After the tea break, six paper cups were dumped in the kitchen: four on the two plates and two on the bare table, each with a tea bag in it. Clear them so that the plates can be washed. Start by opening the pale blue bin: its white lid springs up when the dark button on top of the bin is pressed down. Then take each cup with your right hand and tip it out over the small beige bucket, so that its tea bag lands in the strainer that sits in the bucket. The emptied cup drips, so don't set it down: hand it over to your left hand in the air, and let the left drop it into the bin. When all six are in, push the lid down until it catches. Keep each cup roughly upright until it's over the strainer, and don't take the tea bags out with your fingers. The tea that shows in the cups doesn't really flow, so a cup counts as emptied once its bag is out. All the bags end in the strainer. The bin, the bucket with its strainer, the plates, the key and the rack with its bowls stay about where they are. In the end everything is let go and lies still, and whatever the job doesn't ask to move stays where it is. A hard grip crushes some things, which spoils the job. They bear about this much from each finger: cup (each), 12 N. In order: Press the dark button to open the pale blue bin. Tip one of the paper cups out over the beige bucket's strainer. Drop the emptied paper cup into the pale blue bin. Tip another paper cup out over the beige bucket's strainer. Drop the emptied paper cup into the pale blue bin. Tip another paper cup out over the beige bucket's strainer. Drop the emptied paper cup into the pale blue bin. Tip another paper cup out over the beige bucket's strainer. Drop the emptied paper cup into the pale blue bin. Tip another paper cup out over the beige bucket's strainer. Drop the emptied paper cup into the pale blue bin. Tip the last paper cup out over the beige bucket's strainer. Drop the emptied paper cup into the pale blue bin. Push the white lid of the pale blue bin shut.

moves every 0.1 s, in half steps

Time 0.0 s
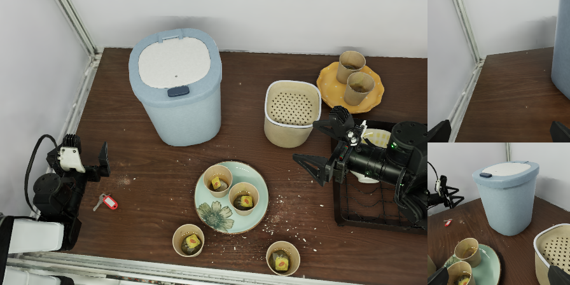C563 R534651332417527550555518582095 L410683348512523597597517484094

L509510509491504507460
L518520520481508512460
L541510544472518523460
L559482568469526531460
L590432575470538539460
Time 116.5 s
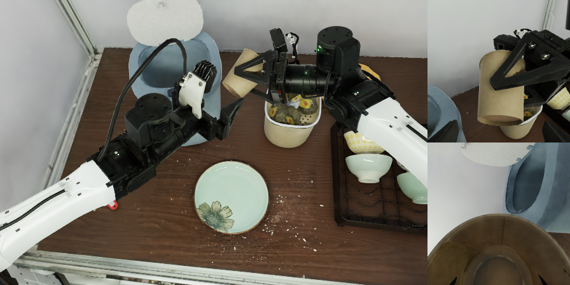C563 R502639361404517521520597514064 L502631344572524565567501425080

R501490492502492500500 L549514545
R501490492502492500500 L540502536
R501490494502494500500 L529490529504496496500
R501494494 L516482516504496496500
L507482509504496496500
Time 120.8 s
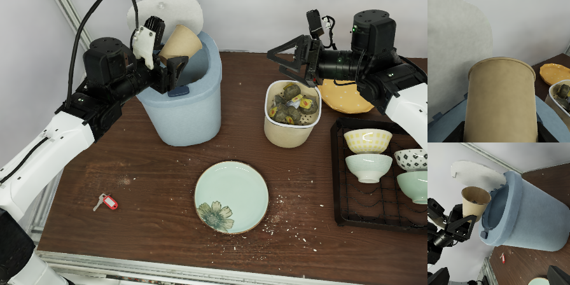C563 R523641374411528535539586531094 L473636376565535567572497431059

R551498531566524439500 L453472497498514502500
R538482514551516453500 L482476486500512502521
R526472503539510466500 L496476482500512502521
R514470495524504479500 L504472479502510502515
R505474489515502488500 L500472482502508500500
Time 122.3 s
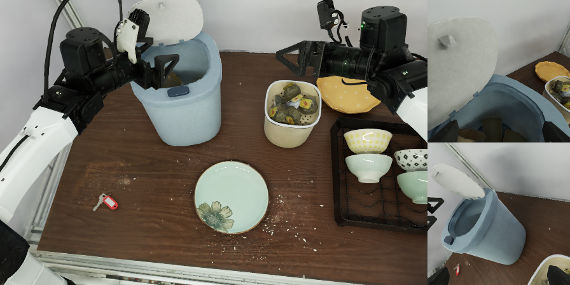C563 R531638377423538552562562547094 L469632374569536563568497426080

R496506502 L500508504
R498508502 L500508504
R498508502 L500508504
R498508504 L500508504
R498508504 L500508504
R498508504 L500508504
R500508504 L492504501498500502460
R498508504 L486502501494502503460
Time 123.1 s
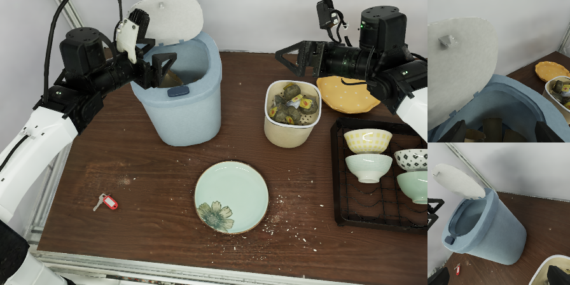C563 R530638377423537552562562548094 L468632374569536563568497427054

R498508504 L464484502492502505460
R500508504 L450464501492502505460
R500506502 L438448502494502503464
L436446499494502503485
L441452510494506501500
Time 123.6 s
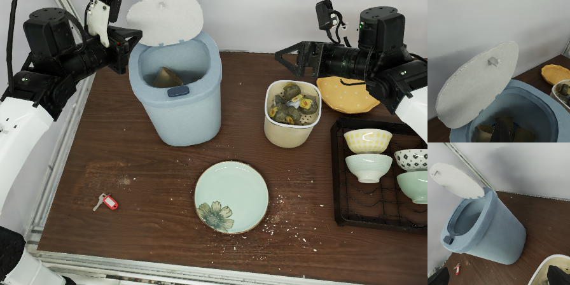C563 R530639377423538551562562547094 L456620377567536565570498428000

L446454522494508499500
L455464551497510494500
L461480570499510492500
L480498584503514490500
L497502589507516487500
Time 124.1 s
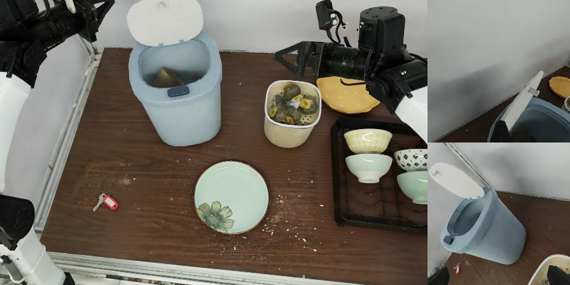C563 R530639377423538551562562547094 L445609389570528566568501427000

L524514578507518485500
L541520568509518485500
L555526545503516490500
L561526528501514494500
L559520506498510498500
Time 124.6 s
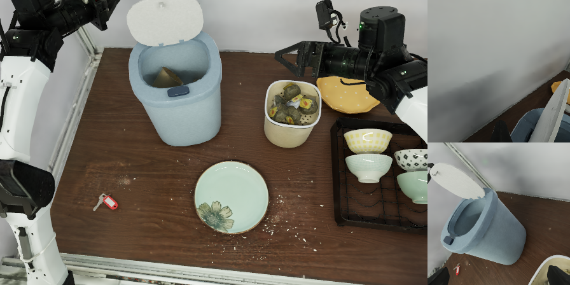C563 R530639377423538552562562547094 L448615401575524562564499423000

L561516490496510500500
L554518480492508505500
L542524480489504509500
L534530474483502514500
L529532469480500516500
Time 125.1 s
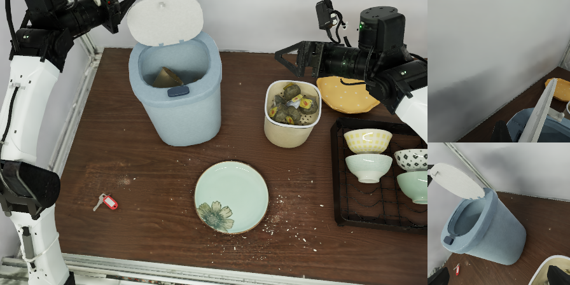C563 R530639377423538552562562547094 L455616398576527559561499421000

L534536456478500518500
L535540450476502521500
L538548440472502523500
L541552427468502523500
L542562419464502526500
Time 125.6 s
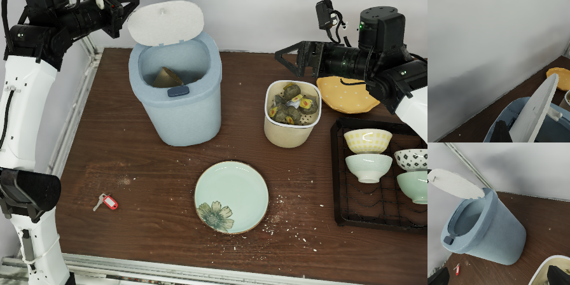C563 R530639377423538552562562547094 L456617393571538559564501423000

L544570415461500528500
L543582413459498530500
L541592413455494533500
L537604414453488533500
L534608416453482535500
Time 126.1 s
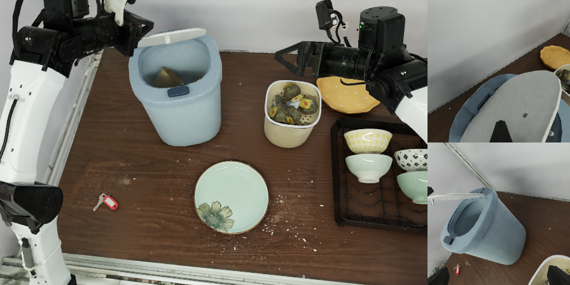C563 R530639377423538551562562547094 L464625382563557553565498424000

L530616421453478535500
L527612425455474533500
L520600438463476528500
L515590446468478523500
L506568457476482517500
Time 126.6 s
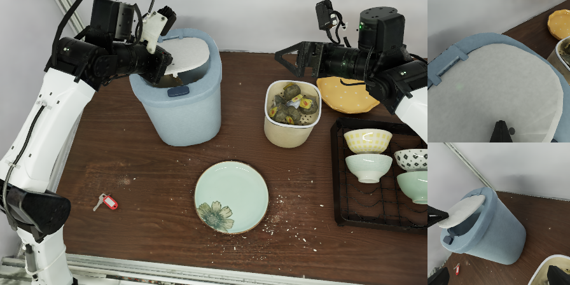C563 R530639377423538551562562547094 L472642374548575545573495431000

L500556464481486512500
L497550468483490510500
L495552470485492510500
L491570469479492514500
L484596463472492519500
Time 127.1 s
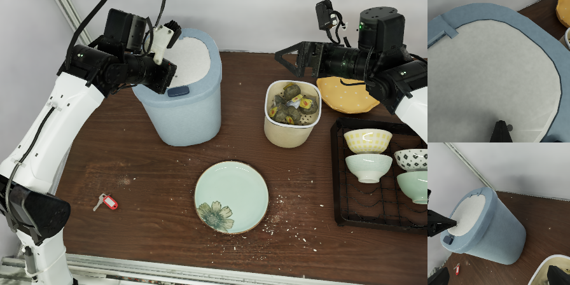C563 R530639377423538551562562547094 L472650373544579542575493435000

L475632454461492528500
L466676445447492536500
L473654452453492531500
L480632458458494526500
L484558461477496514500
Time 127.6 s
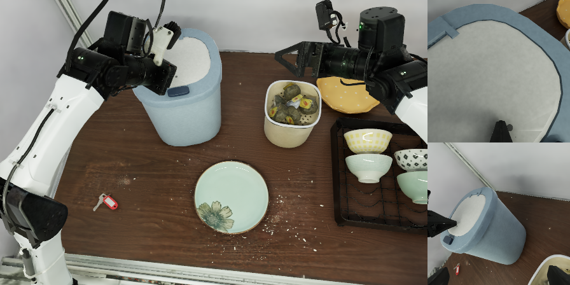C563 R530639377423538551562562547094 L472650373544579543576494435000

L491484467496498500500
L479444456506498495500
L466404445513498489500
L458394446517498486540
L461396454517498486540
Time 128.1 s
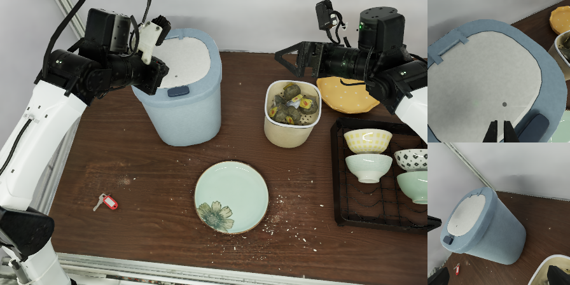C563 R530639377423538551562562547094 L468638367547574549576495435023

L469438471509498491540
L482484484502498496540
L497510490496500498538
L501514490494500499522
L501506492
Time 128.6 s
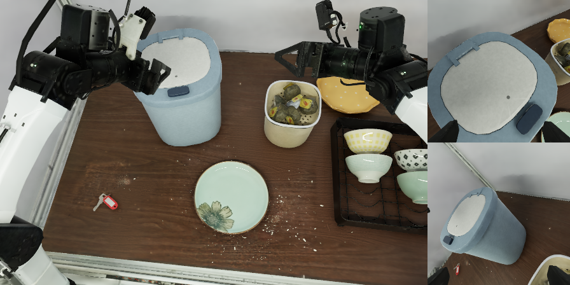C563 R530639377423538551562562547094 L465632365548571552576496435080

L501504492
L499504492
L499506492
L499504492
L499500494
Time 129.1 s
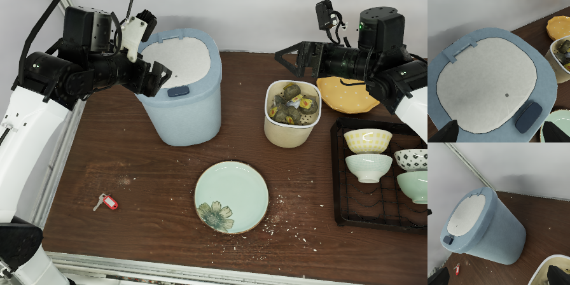C563 R530639377423538551562562547094 L465634365548572550576494435080

L500492496
L500490496
L500494498
hold
hold
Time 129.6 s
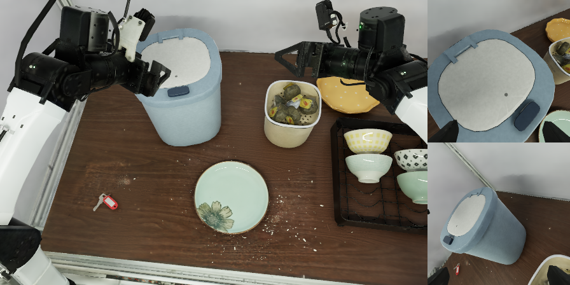C563 R530639377423538551562562547094 L465632364549571551576494436080

hold
hold
hold
hold
hold
